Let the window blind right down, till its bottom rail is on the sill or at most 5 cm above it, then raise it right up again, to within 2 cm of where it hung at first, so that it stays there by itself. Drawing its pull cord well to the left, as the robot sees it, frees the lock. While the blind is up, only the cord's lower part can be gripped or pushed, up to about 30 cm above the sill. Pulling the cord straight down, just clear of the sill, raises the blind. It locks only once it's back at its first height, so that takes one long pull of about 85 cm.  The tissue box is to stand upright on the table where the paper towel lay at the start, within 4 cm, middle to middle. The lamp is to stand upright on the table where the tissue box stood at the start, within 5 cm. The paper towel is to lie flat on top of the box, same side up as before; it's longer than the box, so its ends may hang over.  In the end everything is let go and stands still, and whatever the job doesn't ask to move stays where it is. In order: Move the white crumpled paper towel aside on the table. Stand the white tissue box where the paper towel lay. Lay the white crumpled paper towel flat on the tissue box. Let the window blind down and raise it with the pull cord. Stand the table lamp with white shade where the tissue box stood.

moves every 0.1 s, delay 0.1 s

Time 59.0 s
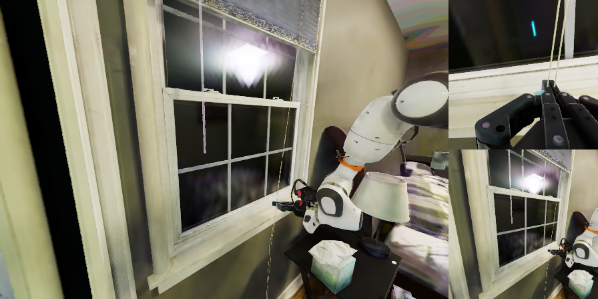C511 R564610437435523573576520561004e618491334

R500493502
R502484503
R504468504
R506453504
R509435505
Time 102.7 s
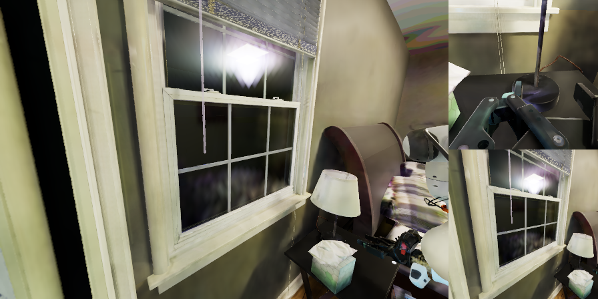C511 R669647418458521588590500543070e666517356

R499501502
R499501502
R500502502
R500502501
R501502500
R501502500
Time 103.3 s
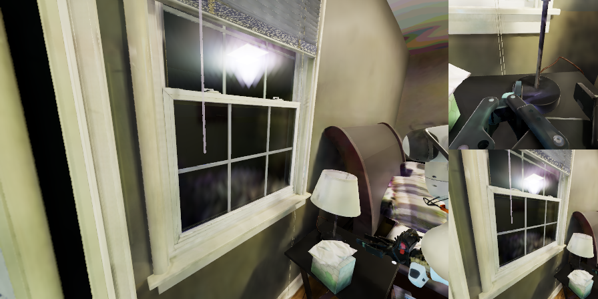C511 R669646419457520588590500544070e665517356

R501502500
R501502500
R500502500
R500502500
R500502500
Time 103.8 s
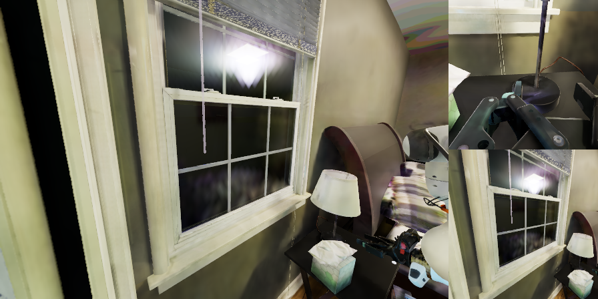C511 R669646419458520588590500543070e666517356

R500502500
R500502500
R500502500
R500502500
R501502500
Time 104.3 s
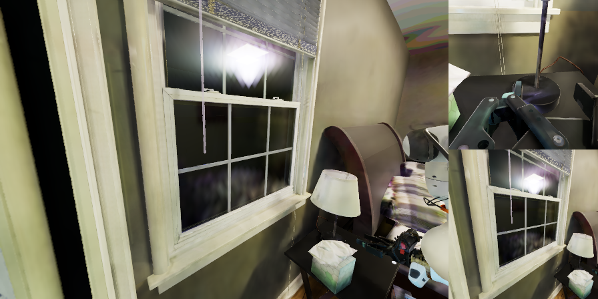C511 R669647419458521588590500543070e666517356

done
